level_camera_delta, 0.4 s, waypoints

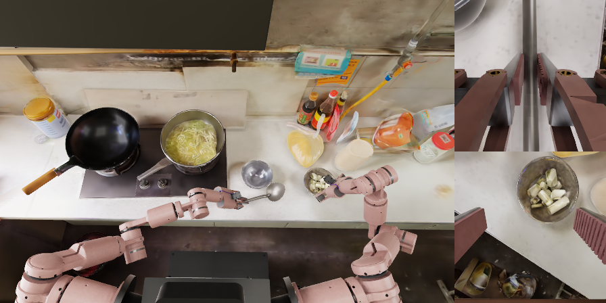R 408 1076 399, 1 95 32, 78 -21 59, 81. L 84 1237 395, 61 78 16, 25 0 -97, 12. Camera 1258, 0 88 47, 100 0 0

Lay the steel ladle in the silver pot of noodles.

R500500500500500500500 L512470489500500500488
